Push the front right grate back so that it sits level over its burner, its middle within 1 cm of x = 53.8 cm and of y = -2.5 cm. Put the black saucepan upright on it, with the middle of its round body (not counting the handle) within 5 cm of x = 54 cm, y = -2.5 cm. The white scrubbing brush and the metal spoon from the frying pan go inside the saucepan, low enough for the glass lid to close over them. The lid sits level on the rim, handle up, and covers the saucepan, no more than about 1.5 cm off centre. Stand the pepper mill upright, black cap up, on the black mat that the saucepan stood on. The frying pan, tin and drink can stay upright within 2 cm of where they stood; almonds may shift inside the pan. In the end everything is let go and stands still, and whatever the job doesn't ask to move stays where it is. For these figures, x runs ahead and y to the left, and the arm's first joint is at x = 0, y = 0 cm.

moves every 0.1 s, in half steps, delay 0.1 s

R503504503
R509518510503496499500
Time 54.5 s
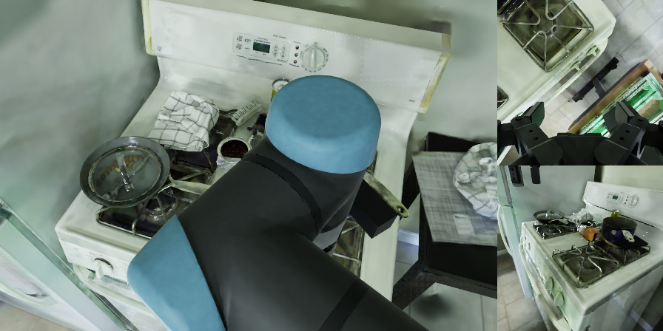C553 R513619294502600500550499413085

R518540520504490500500
R526564527507482498500
R530584533509478499500
R534600534511474498500
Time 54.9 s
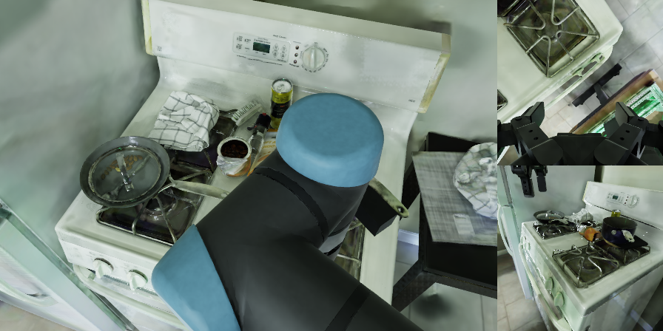C553 R516626298503600504556501417085

R535612532511472498500
R532620527513468494500
R526624521514466492500
R519622512514464492500
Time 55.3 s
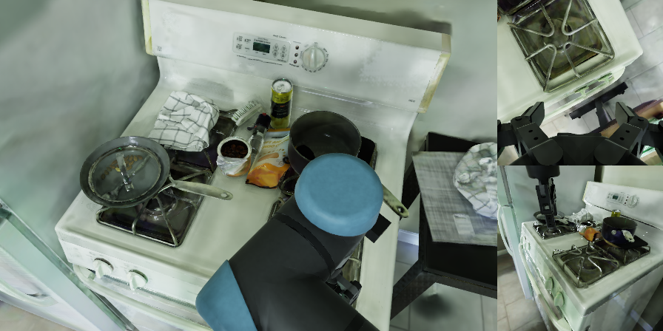C553 R523644304505599513570506429085

R511618504512464492500
R503610497512466490500
R495602492513466488500
R489590485511468489500
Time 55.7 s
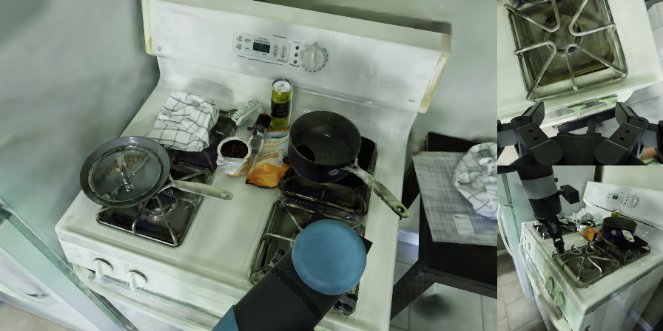C553 R525666306508597524586506449085

R483576483509470488500
R481562482508476490500
R481548482507480492500
R485536484505486493500
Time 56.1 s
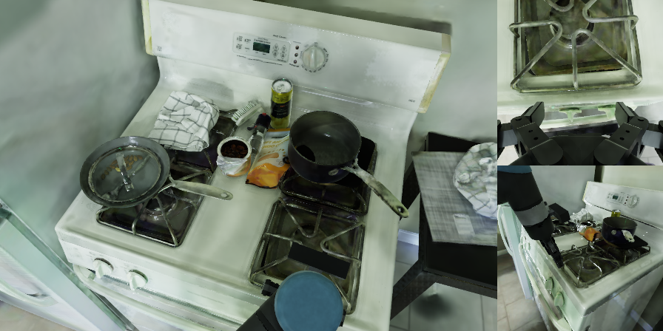C553 R523677303510595530593502463085

R487524489501490496500
R492514493
R495506496
R495504496
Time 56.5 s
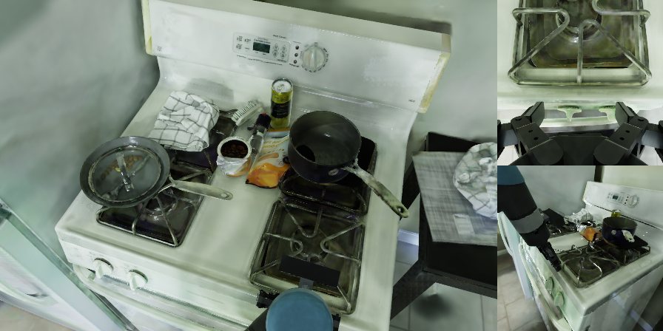C553 R521680302511594533595500468085

R495504496
R497504497
R497502497
hold
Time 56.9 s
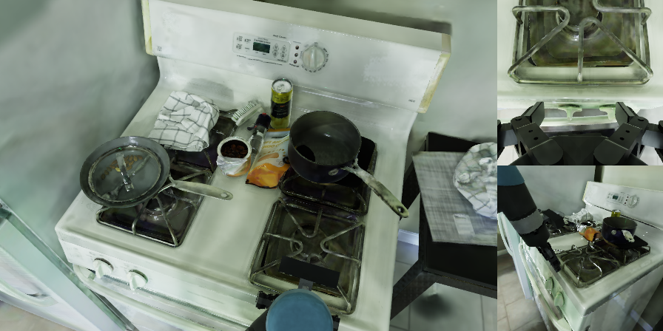C553 R521680302511594532595500468085

hold
hold
hold
R502510505500500500460
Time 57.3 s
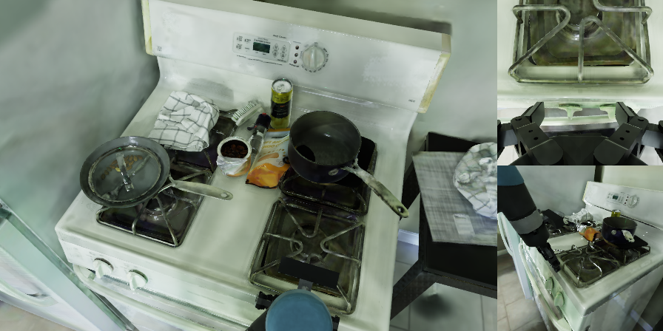C553 R521680302510594532595500468085

R505516508500500500460
R507520511500500500460
R505514508500500500460
R503510508500500500460
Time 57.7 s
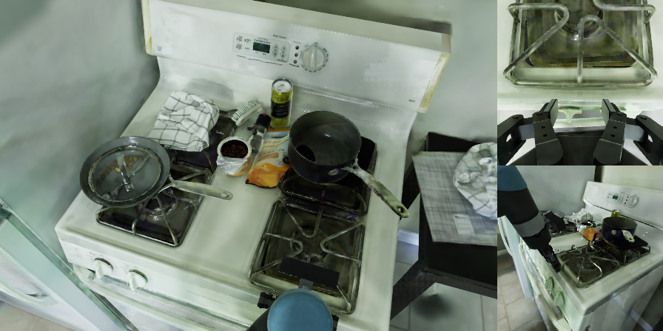C553 R522683303510594532595500468049

R503508508500500500460
R505506510501500498467
R506506513501500498484
R508502514501500498495
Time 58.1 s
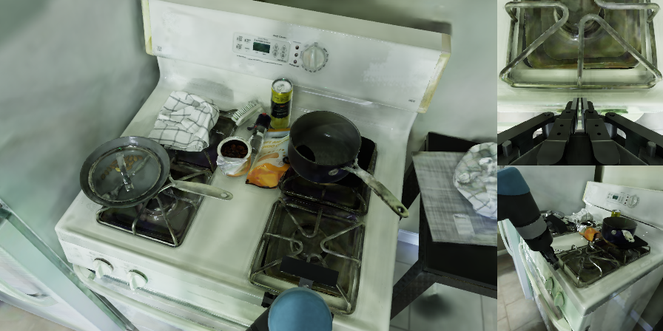C553 R522685304510594532595500468003

R507502515
R507500515
R507500515
R507500515
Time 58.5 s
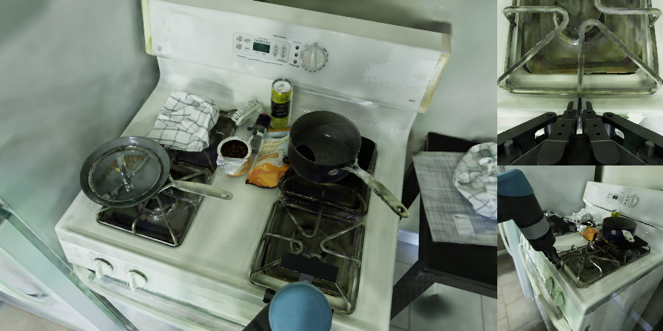C553 R523685306511594532595500468001

R508502518
R508502518
R508502518
R508502518
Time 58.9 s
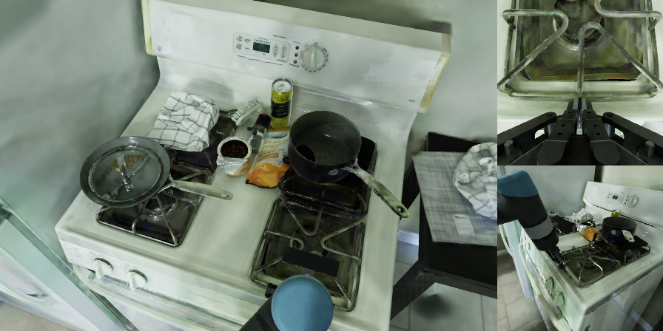C553 R523686309511594532595500468001

R508502518
R508502518
R506500517
R507500515
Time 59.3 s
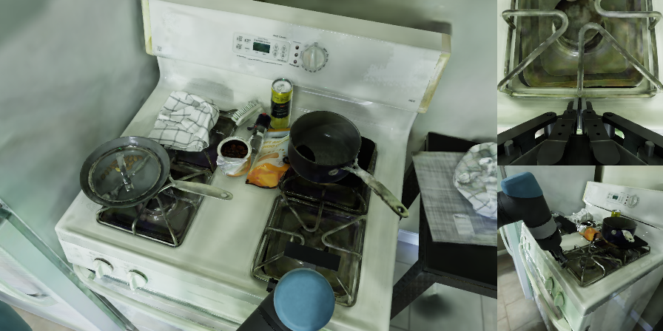C553 R524686311511594532595500468001

R507500511
R503500503
R501498498
R500490494500500500516
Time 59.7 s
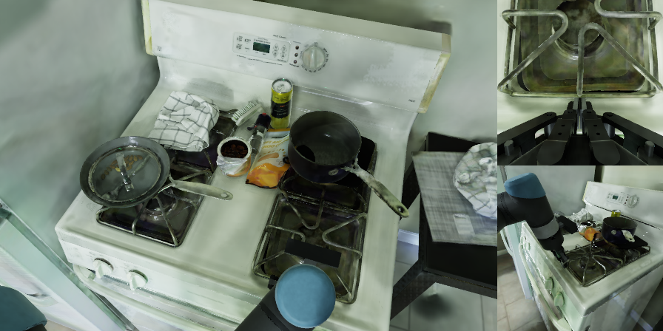C553 R525687312511594532595500468001

R499484491500500500516
R498474493500500500540
R500468496500500500537
R501476498500500500533
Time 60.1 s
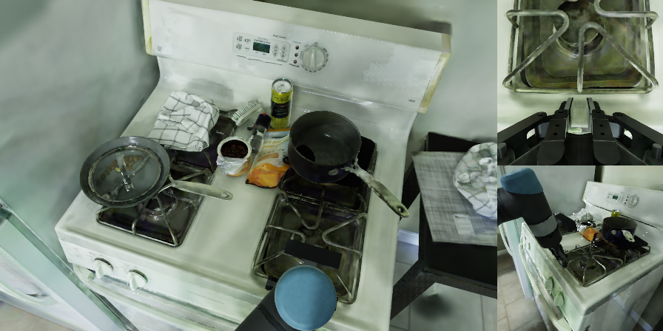C553 R524684311510594532595500468024

R502486501500500500520
R503496503501500498507
R503498503
R504498501
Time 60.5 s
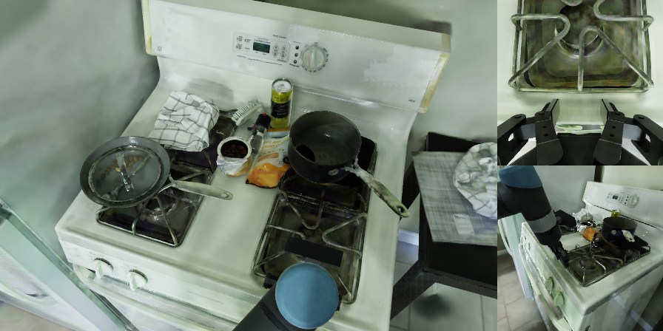C553 R524682311510594532595500468050

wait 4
R505494508500498500500
R522482527499490502500
R544462558499478502500
R566440585499466502500
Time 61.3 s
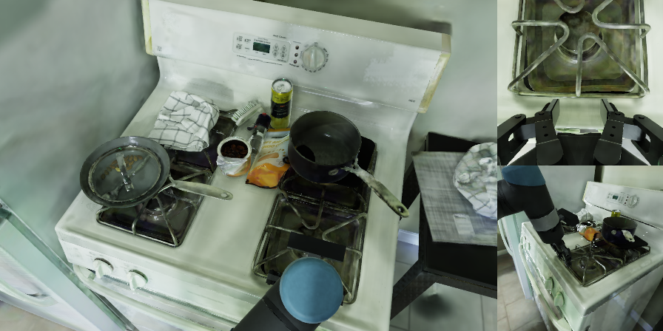C553 R526680314509594532596500472050

R581420603500460500500
R589400611501454503500
R589382611504450501500
R582370606506450502500
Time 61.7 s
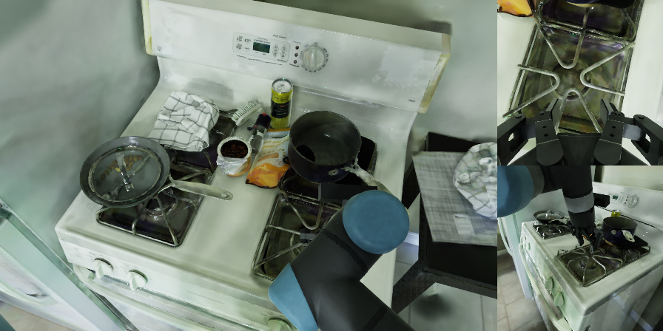C553 R540665332500594534600501497050

R571368595506452500500
R559372580506456502500
R547386563506462502500
R534410547506470502500
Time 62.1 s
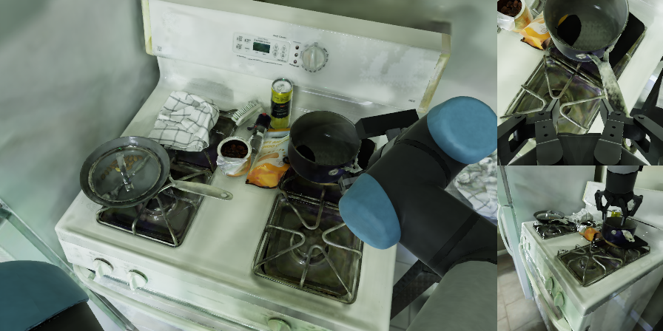C553 R552641348489593536597502526050

R521444529504482500500
R510476512502492501500
R506496502
hold
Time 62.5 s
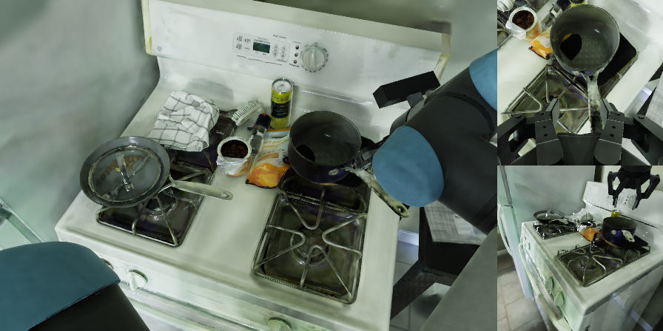C553 R556631353485592536593501536050

hold
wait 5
R511542515503494499500
R527620540506482500500
R534656547506476500500
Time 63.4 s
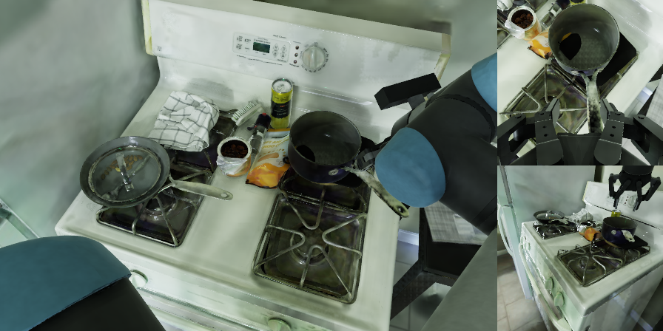C553 R558638356483591537592501540050

R519608529504484501500
R504536506
R496502499
R498502499
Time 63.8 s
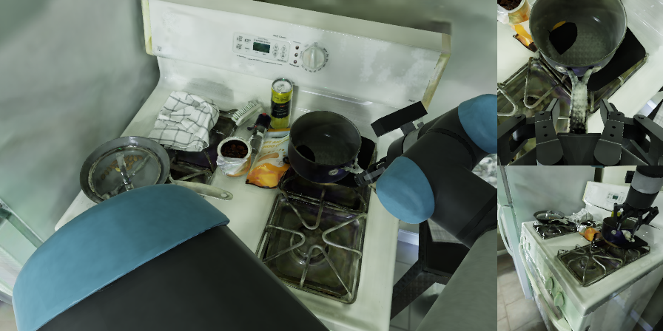C553 R561652360480591537589500546050

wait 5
R497508503
R495516509
R491524512
R493528512
R492530510
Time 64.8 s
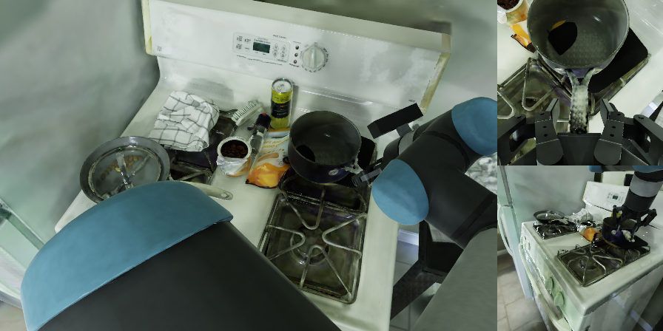C553 R560654361480591538589500546050

R494528511
R495520507
R495518507
R495520507
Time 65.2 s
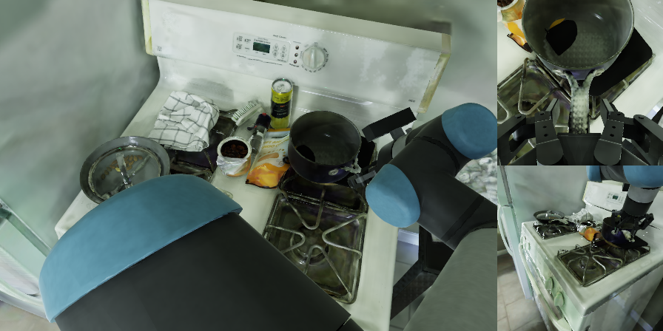C553 R559658362480591538589500546050

R495522507
R497516503
R497508501
R497504501
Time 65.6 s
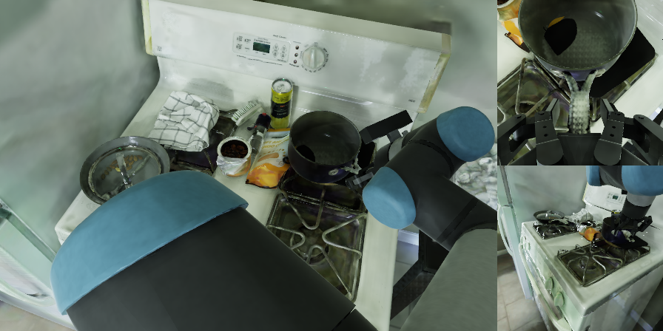C553 R559660363480591538589500546050

R497504501
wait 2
R500502500500500500460
R500500500500500500460
R500500500500500500460
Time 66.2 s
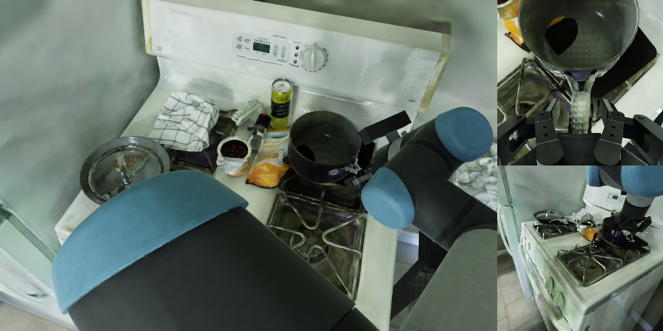C553 R558661363480591537589500546042

R500500500500500500465
R502500501500500500478
R502500501500500500478
R500490500500500500478
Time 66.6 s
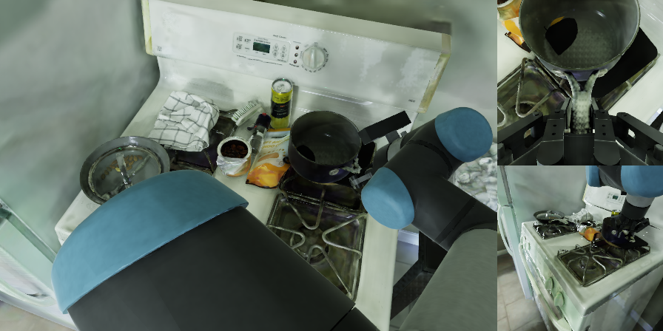C553 R558661363480591537589501546022

R500480500
R500470500
R501464503
R503462503
R503460503
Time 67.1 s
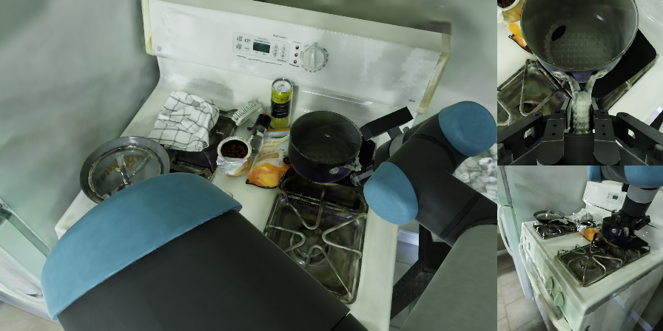C553 R558657363479591536589502546022

R503468503
R501476503
R501486503
R502486501
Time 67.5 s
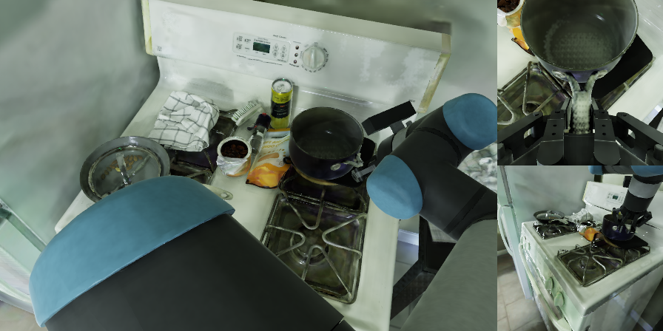C553 R558655363480591536589501546022

R502486501
R501486503
R501492503
R502494501
hold
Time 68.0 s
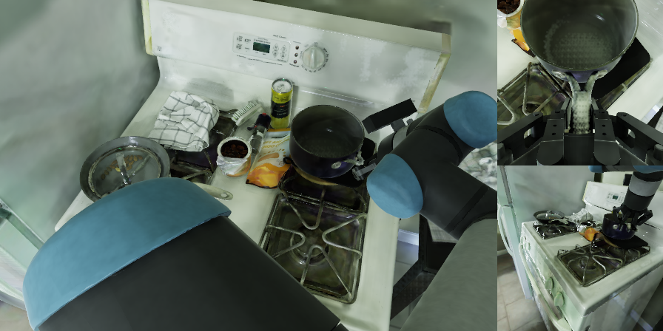C553 R558654363480591537589501546022

hold
hold
hold
R499498485
R499496442500506500490
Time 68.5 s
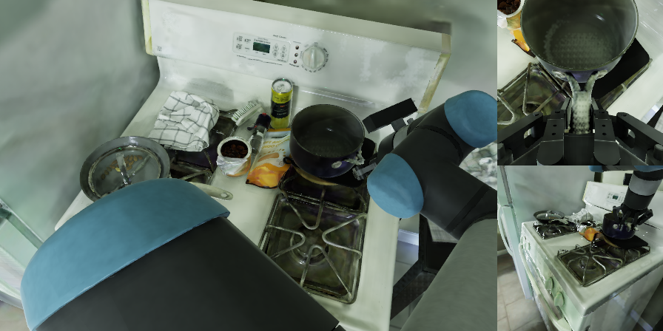C553 R558653363480591537589500546022

R493494382500512500490
R483498331500518500490
R465508309500518500490
R448522311500520500490
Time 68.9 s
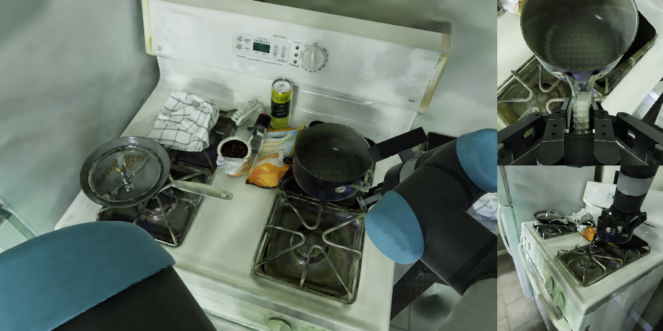C553 R556653337484591539592500538022

R438534331500518500490
R441536368500516500490
R457530415500510500490
R477516464
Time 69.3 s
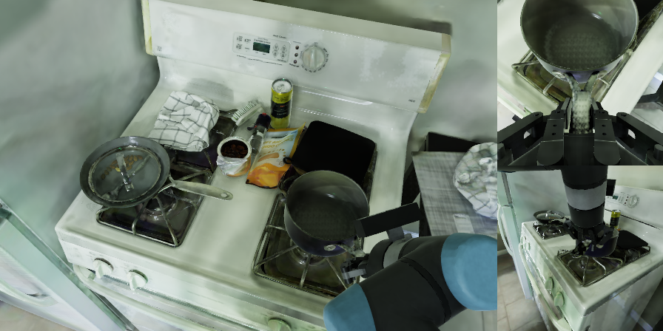C553 R546658314487591540596500529022

R493508491
hold
hold
R498504499
R498504499
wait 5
R500512500
R500520500
